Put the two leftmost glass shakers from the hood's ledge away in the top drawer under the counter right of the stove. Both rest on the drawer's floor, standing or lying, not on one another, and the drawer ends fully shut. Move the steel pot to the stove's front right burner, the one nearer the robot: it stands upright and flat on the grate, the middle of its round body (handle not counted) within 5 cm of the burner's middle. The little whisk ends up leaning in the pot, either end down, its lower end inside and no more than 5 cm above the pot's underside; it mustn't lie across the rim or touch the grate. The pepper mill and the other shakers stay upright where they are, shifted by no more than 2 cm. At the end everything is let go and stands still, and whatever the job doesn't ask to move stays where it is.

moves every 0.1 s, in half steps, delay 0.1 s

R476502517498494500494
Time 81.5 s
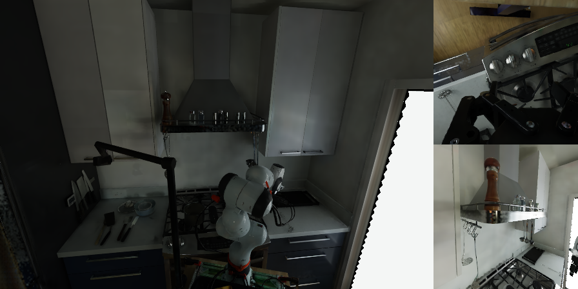C517 R579702514484598511403483518087e527605409

R452504537496486500494
R438504547494482501495
R427506558492480501494
R425504562492480501494
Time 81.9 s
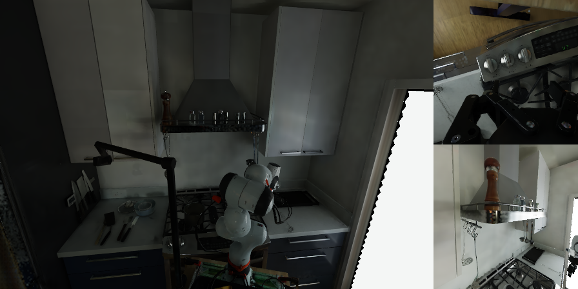C517 R571703519484598507402483510081e529604411

R426502566492482501494
R424502568494482499495
R424502570494482499495
R424502570494482499500
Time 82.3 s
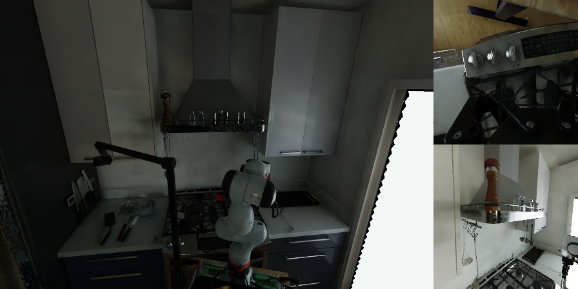C517 R559704526484599501401484500069e532601417

R424504570496482500495
R424504570496482500495
R422506568496482500500
R420506567496482498500
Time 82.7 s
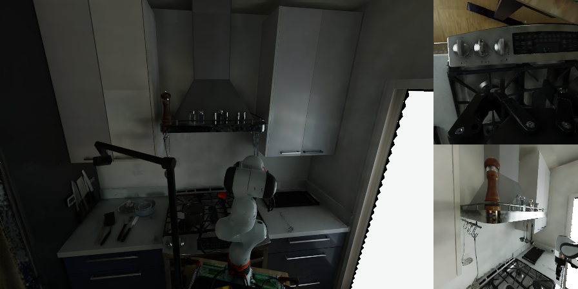C517 R547705534485599497402484489064e534599425

R418508569498482498500
R418508569498482498500
R416508567498482498493
R416508567500484498493
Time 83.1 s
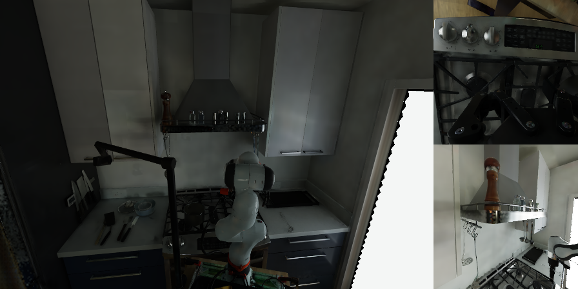C517 R535706542487599494403486478063e534597434

R414510565500484498495
R414510565500484498500
R412512563500484498500
R412512563502484498500
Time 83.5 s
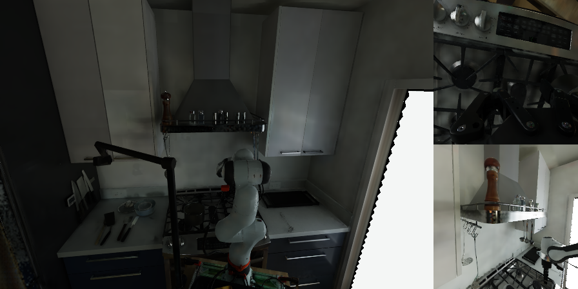C517 R523708549490599493406488468057e533596443

R410512562502484498495
R408512562502484498495
R409512560502484498495
R407514560504484496500
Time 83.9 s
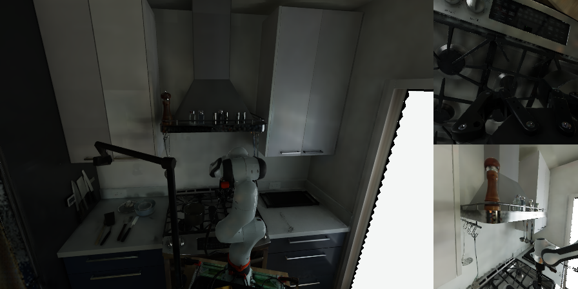C517 R510710556492599493410490459052e531597452

R407514560504484496500
R409516558505484494500
R411516556507484495500
R415516557507484493500
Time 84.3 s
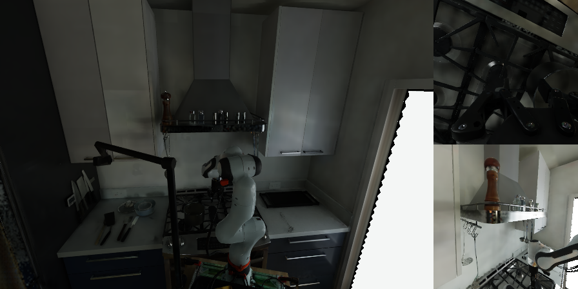C517 R496713562494600494414492450052e527598460

R421514553507486493500
R440510546507488493500
R449508541507490493500
R460506536507492495500
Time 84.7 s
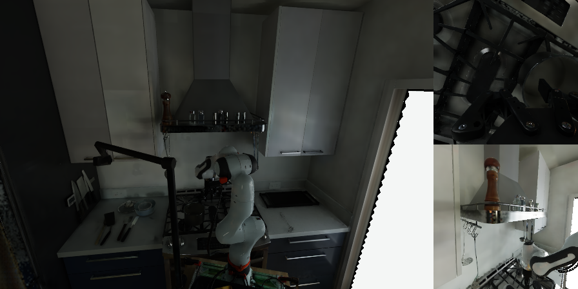C517 R485715566497600496418495443052e524599466

R462506532507494495500
R466504530507496495500
R471502527506496497500
R475502525504498496500
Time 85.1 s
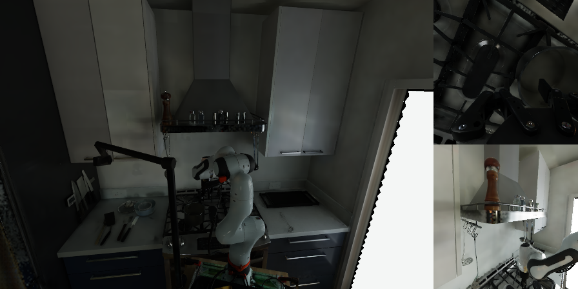C517 R480716569498600497420497441052e523600470

R479502524504498496500
R479502522504498496500
R479500522504498496500
R482500520504498496500
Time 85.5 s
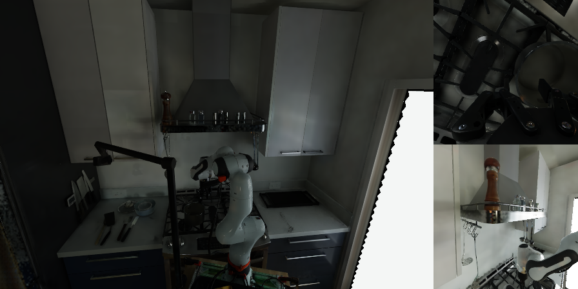C517 R478717570499600498421497439052e522601471

R486498519504498496500
R490498515
R494498513
R496496514
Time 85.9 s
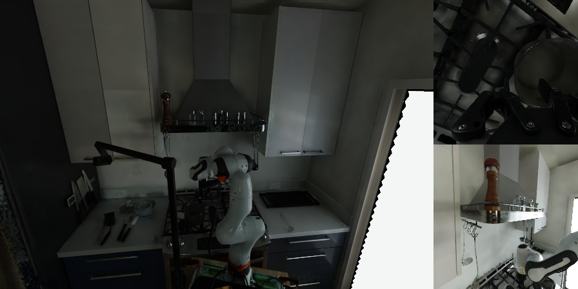C517 R476717571499600498421498438052e521602472

R496496514
R496496514
R497498510
R497500506
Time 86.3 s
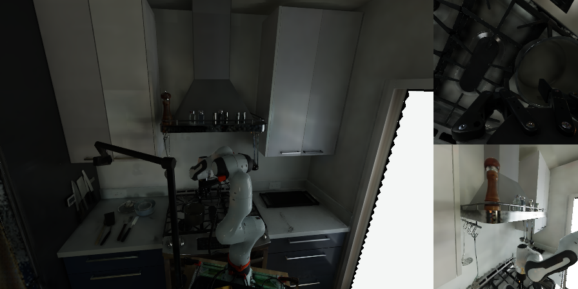C517 R476717572500600499421499438052e521602473

hold
hold
hold
hold
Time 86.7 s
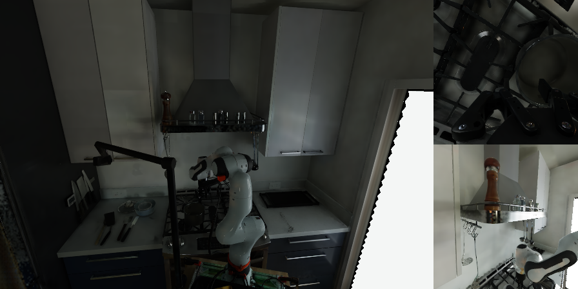C517 R476717572500600500421500438052e521602474

hold
R500526502
R500552504
R500578504
R500594502
R502594500
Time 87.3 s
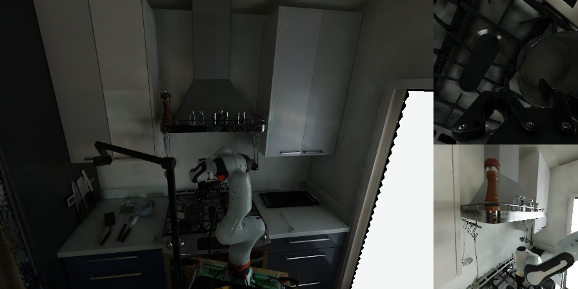C517 R475725574500600500421500438052e520604477

R502588498
R504566498
R504546496
R506522497502502500460
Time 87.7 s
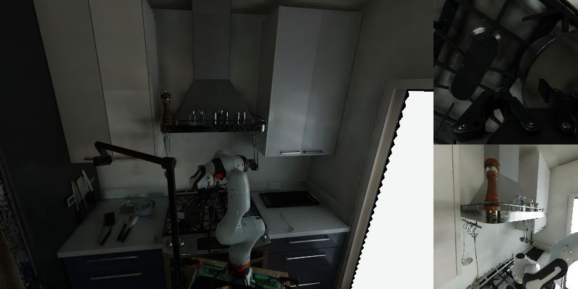C517 R475737574500600499421499438052e518607483

R507508495502502500460
R509500495502502500460
R509498493500500500460
R509498491500500500468
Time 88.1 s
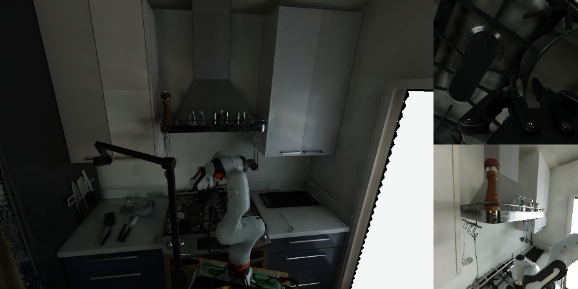C517 R475738575500600500421500439023e517608485

R509498491500500500478
R509496493500500500487
R507496493500500500491
R507498495500500500491
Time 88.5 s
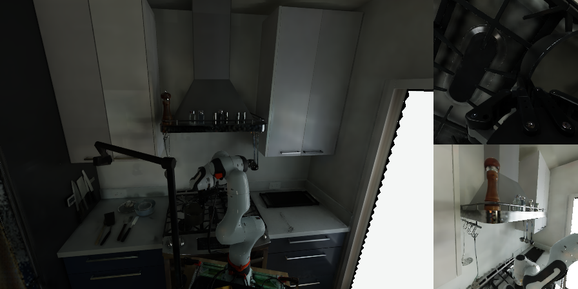C517 R475738574500600500421500439009e518608484

R504498496500500500491
hold
hold
hold
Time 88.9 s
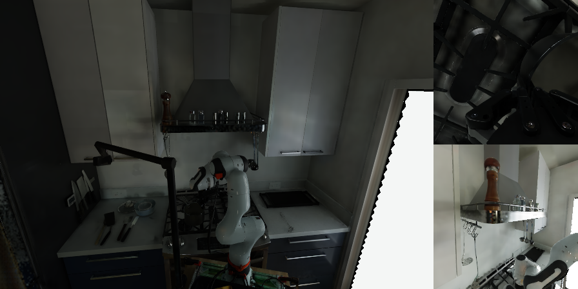C517 R476738574500600500421500439009e518607483

hold
R500476500
R500452500
R500430500
R498414498
R496426498
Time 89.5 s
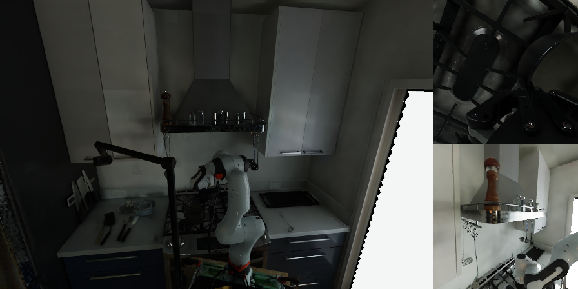C517 R477733574500600501421501439008e519606481

R492442499
R490458499
R488468501
R488472501
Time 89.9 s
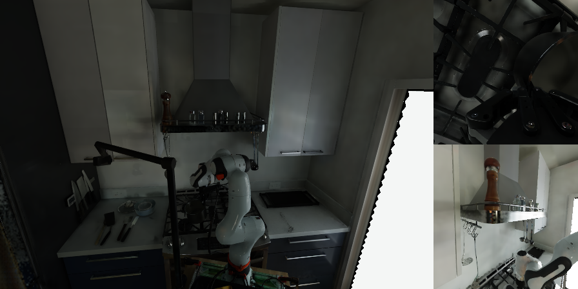C517 R477730574501600501421501439008e519605479

R488472501
R488472503
R488476503
R490484503
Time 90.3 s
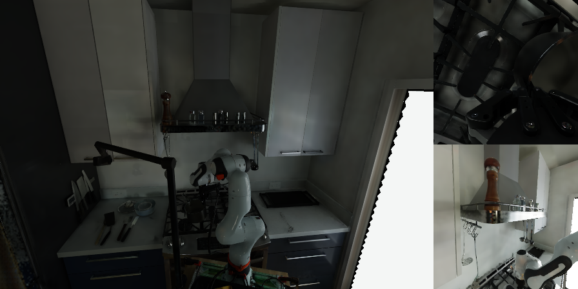C517 R477727574500600500421500439008e519604478

R494494501
hold
R500506500
R502506500
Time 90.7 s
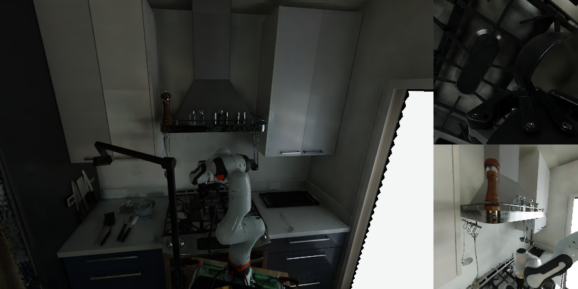C517 R476725573500600500421500439008e520604478

R502506502
R502506502
R502506502
R502506502
R502506502
R500504502
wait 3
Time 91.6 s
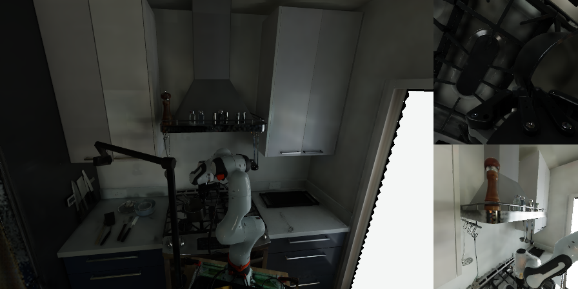C517 R476726573500600499421500439008e520604478

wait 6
R530500505500502500492
R559500509500504502492
R578500509500506502492
R594502507500506504492
R600500501500508504492
